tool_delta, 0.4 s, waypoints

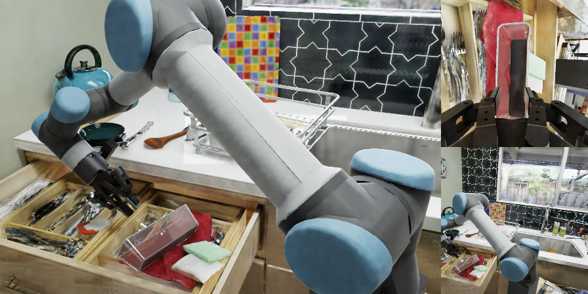R -224 554 825, 71 64 -29, 57 -77 -28, 34. Camera 749, 0 43 90, 100 0 0

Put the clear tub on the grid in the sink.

R506522517489492501501
